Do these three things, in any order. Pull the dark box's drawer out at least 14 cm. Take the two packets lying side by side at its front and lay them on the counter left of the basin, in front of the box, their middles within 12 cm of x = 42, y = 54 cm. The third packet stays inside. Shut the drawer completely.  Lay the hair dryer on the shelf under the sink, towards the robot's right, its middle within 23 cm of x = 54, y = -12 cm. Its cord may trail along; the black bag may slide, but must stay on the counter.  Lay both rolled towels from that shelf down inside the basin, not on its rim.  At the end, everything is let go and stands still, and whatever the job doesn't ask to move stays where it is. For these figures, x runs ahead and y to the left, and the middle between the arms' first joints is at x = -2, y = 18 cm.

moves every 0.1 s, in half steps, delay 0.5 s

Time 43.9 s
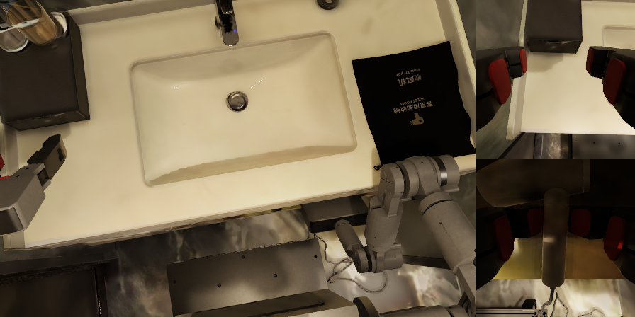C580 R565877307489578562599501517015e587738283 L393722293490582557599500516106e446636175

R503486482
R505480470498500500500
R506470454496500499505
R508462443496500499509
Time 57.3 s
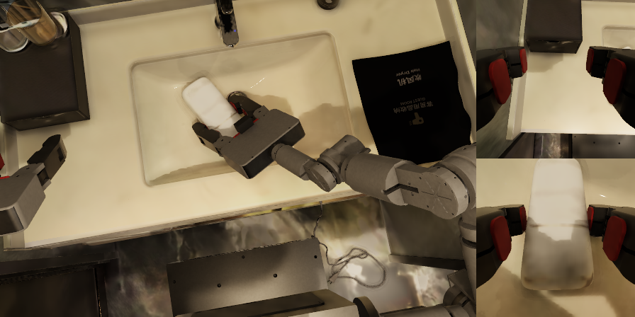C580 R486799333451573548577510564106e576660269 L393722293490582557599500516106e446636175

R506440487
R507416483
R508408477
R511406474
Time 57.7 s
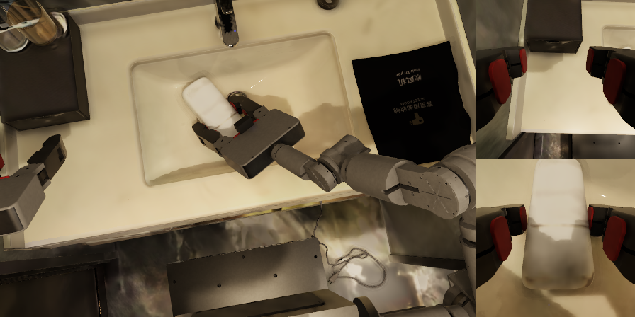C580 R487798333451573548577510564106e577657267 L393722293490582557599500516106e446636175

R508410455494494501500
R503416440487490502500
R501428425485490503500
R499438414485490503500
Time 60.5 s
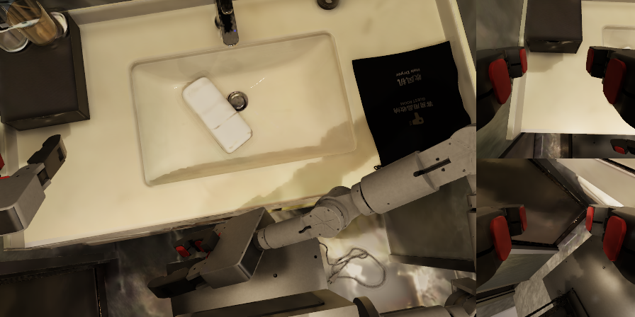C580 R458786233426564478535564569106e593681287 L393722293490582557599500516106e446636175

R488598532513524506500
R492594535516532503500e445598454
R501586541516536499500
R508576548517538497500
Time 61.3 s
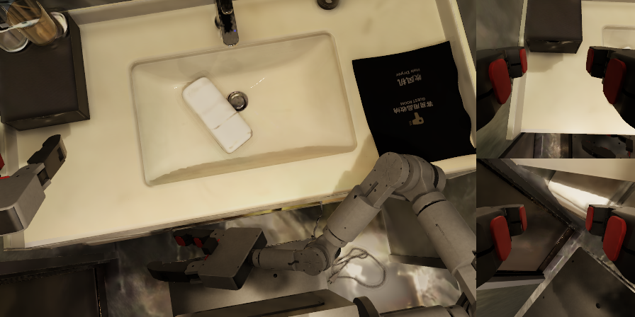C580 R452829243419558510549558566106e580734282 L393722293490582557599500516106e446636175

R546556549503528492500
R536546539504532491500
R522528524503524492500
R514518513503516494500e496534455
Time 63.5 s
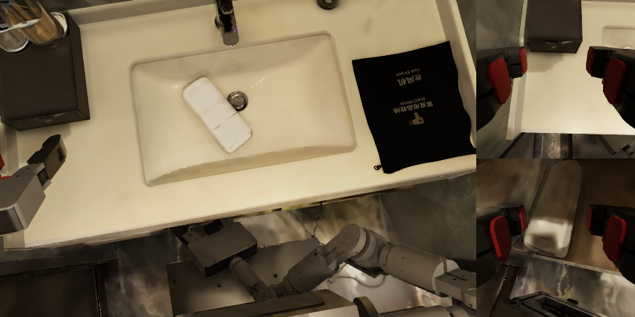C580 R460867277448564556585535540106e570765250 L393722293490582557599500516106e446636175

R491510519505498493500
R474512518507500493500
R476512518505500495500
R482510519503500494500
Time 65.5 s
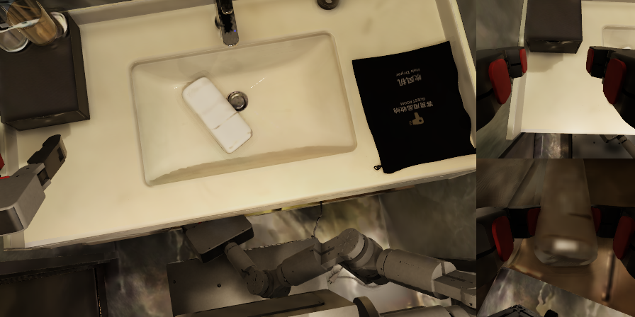C580 R460874288452566558586522546041e568766247 L393722293490582557599500516106e446636175

R529464465
R526472468
R521480475e524516500
R510490488e517514497
R504498499
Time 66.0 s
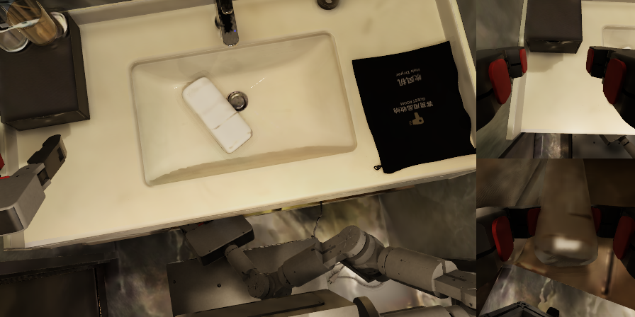C580 R460870285452566558586522546041e569766248 L393722293490582557599500516106e446636175

hold
hold
hold
hold
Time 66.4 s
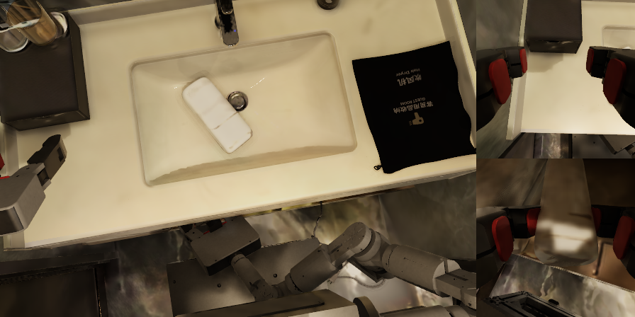C580 R465864279452566558586522546041e573767250 L393722293490582557599500516106e446636175

R514500490498496502490
R528498479495492505490
R553496465492488509490
R572496450490482510490
R582494440490482510490
R585490434492484511490
R582484431492484511490
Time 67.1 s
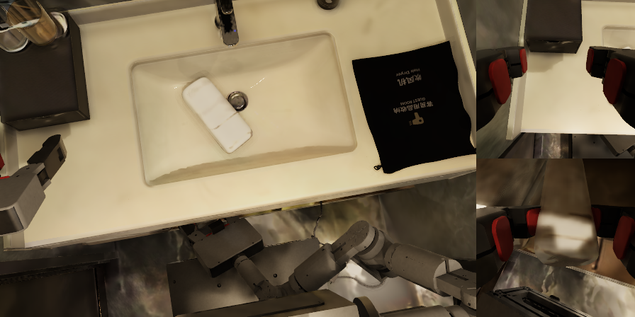C580 R468864277449566555584525548041e580768254 L393722293490582557599500516106e446636175

R574476426494484509490
R568470427493482507490
R561464430491478506490
R532458447489470502490e539426568
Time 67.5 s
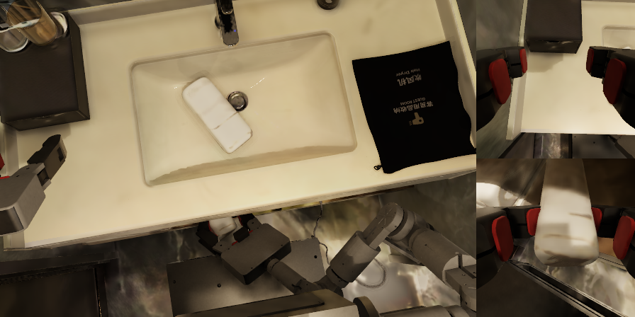C580 R484862264437564543575535556040e598768264 L393722293490582557599500516106e446636175

R506456465486464498490e518390589
R479438472489460496490
R461422471491460496490
R452412473492466499490
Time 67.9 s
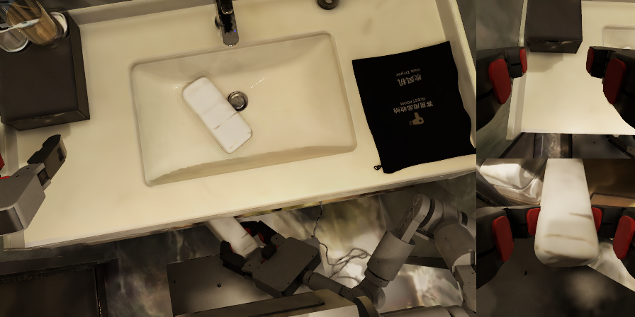C580 R498856247428562529563544564040e612761271 L393722293490582557599500516106e446636175

R449406479494472499490
R452404483496478499490e454376530
R454404486496482497490e452374518
R457400488498484498490
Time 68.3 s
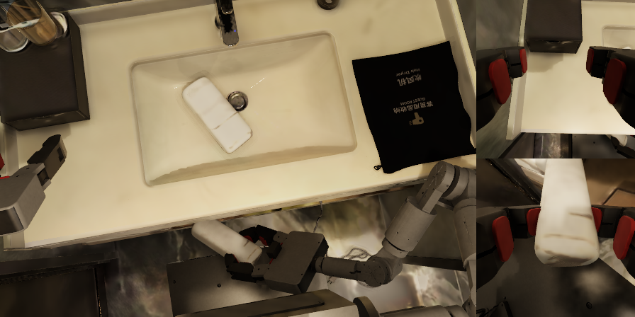C580 R496845241425565506547548574040e615743285 L393722293490582557599500516106e446636175

R461398489500486498490
R467396490500490498490
R473396493498492498490
R480394498500494498490
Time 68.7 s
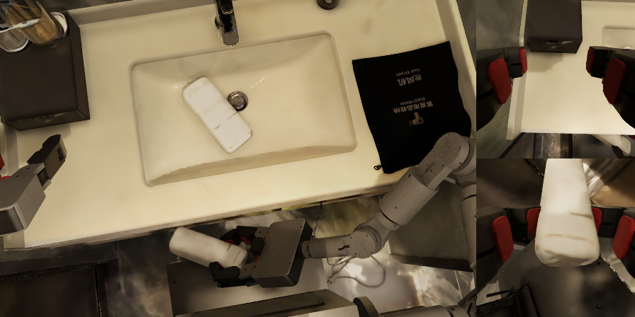C580 R485825236426566488533551580040e608716293 L393722293490582557599500516106e446636175

R484392501500496498490e504376458
R491392504501498496490
R501392506
R509392516505502497490
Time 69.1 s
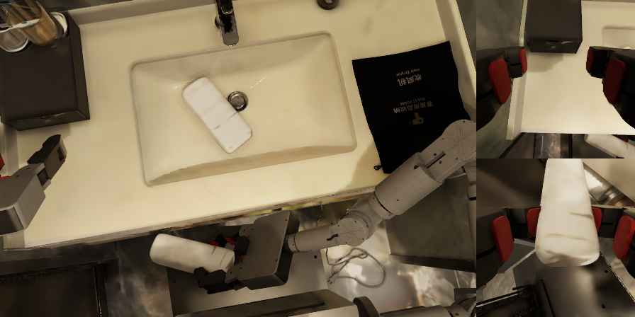C580 R477800234428567480525551582040e602687291 L393722293490582557599500516106e446636175

R516394521505504497490
R523406541507508497490
R528418558507512495490
R531432577507516495490
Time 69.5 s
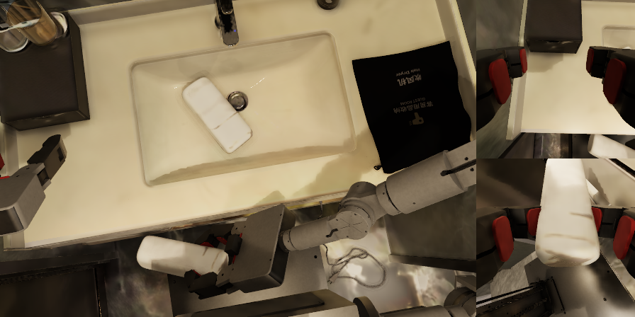C580 R474776234430568479524551583040e606663281 L393722293490582557599500516106e446636175

R535446586509516496490
R536462594509518494490
R537474598509520494476
R541488599509520494478
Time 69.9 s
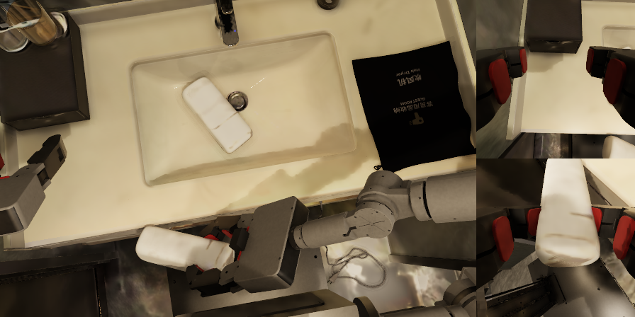C580 R480757242432572485530546583039e616646266 L393722293490582557599500516106e446636175

R543496601509520494480
R545502602509522494484
R549508598509522494485
R552514595511520494486
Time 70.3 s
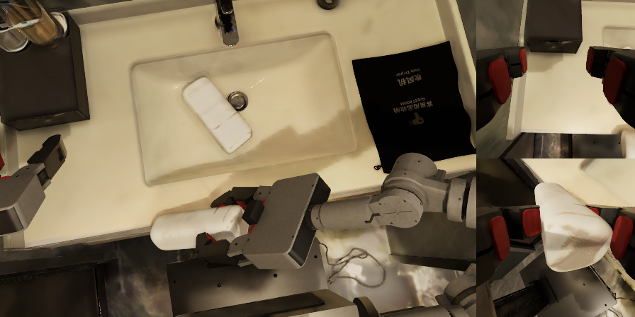C580 R486748258433574497541540582033e623638255 L393722293490582557599500516106e446636175

R554518593511520494490
R557522590509520496485
R557524590509520496483
R557528588509518496483
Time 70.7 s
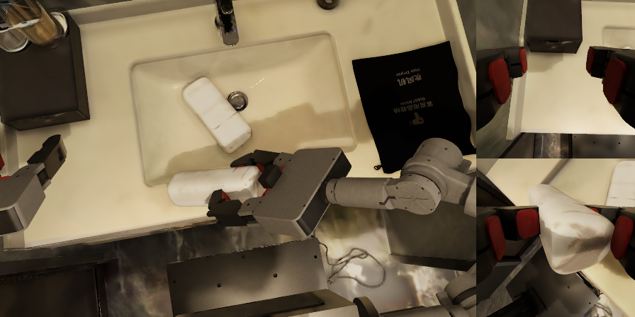C580 R496747284438577516557531576026e625635247 L393722293490582557599500516106e446636175

R560532586509518496483
R558540582509518497490
R557546579508516499490
R554556575506514499490
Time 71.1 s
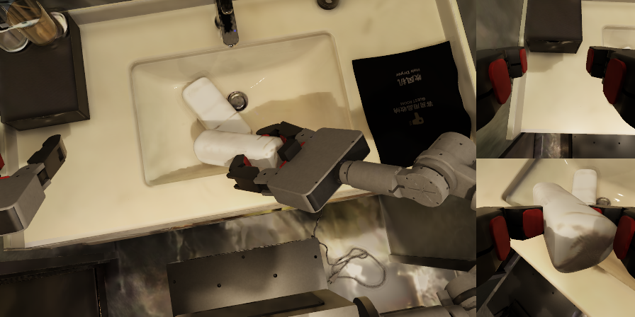C580 R507752301444578528568524569030e625634244 L393722293490582557599500516106e446636175

R548566570504512499490
R531574554504508499490
R517578540
R503582529
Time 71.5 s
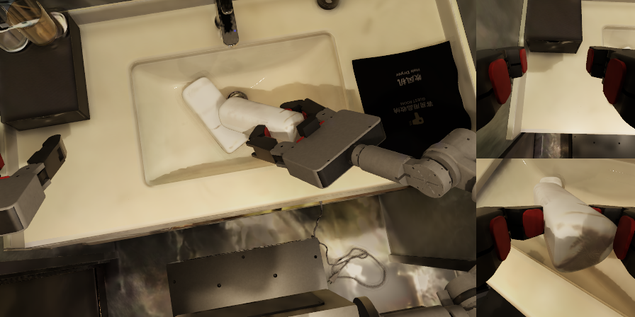C580 R519759319450577540577518561031e624634246 L393722293490582557599500516106e446636175

R494586521
R493572517
R496560511
R497546506
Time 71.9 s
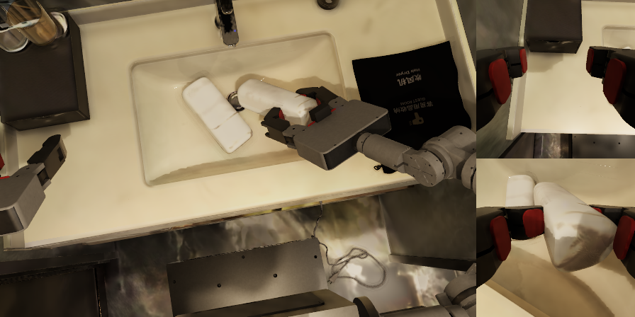C580 R528776333454576547582515556031e620642259 L393722293490582557599500516106e446636175

R500536502500502500483
R500528500500502500486
R500522500500500500487
R500512500500500500489
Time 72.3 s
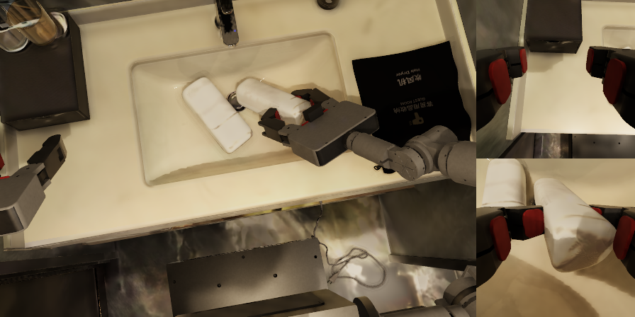C580 R526790338454575547581515556029e616650271 L393722293490582557599500516106e446636175

R500504500500502500490
R500500502500502500491
R500500502500500502491
hold
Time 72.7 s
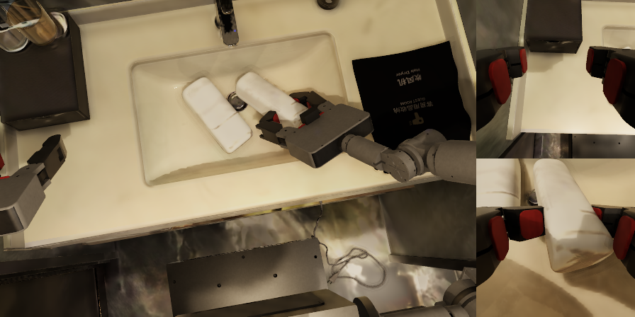C580 R527797338454576547582515556023e613654274 L393722293490582557599500516106e446636175

hold
hold
hold
R500500500500500500540
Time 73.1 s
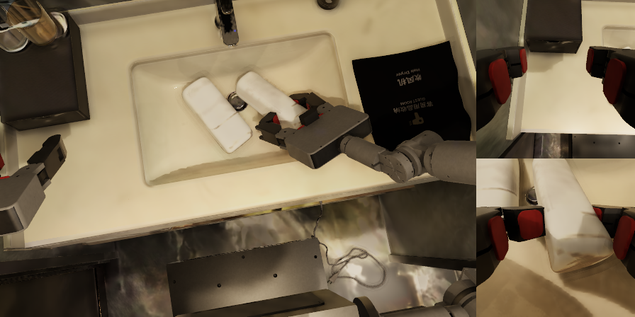C580 R527798337454576547582515556021e613655275 L393722293490582557599500516106e446636175

R500500500500500500540
R500500500500500500540
R500500498498500500540
R502500500500500500540
R500500500500500500520
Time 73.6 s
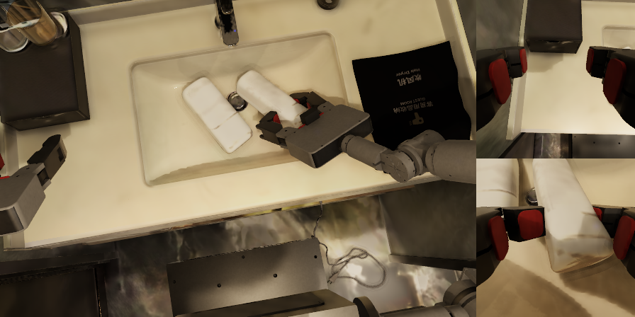C580 R527798338454575547582515555021e613656276 L393722293490582557599500516106e446636175

R498498500500500500534
hold
hold
hold
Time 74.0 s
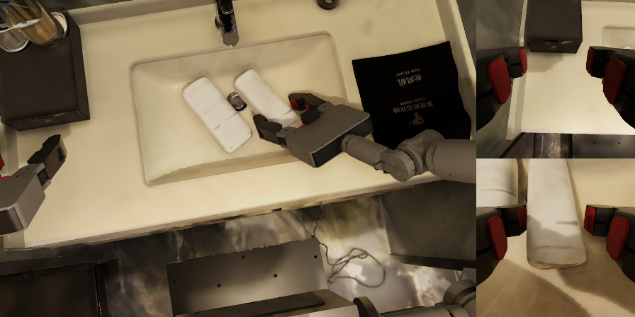C580 R527798338454575547582515555085e614656276 L393722293490582557599500516106e446636175

hold
R500484498
R501466494
R501440486500502498500
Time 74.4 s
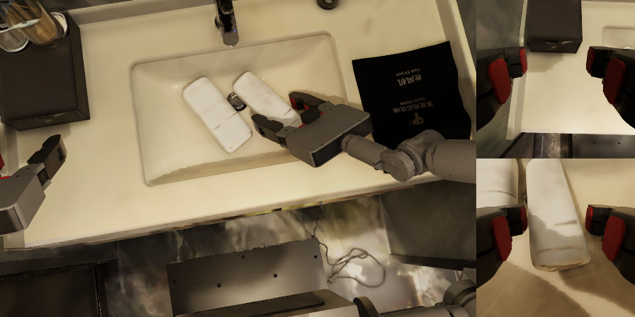C580 R527798338454575547582515555106e614654274 L393722293490582557599500516106e446636175

R501422482498504498500
R497408471496508497500
R495402460497512495500
R493400458497514493500
R493400458497516493500
R495408459497514493500
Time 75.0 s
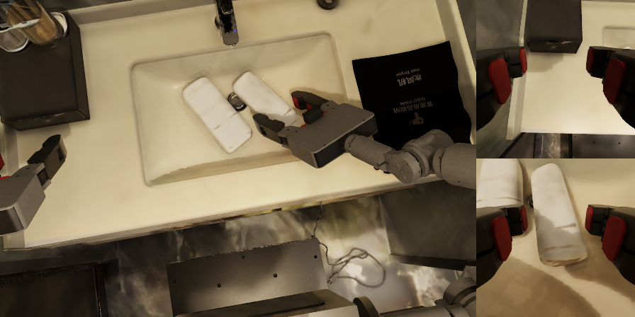C580 R527787335456576547583514554106e613646264 L393722293490582557599500516106e446636175

R495414460497514493500
R495436471497510495500
R498456479499506496500
R502480490
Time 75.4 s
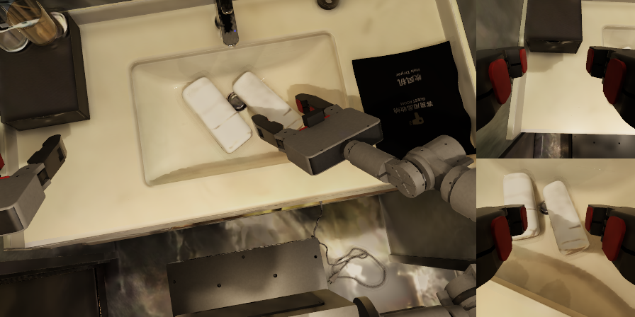C580 R527768328463579549588513546106e608633244 L393722293490582557599500516106e446636175

R500496498
hold
hold
L499514508494502499500
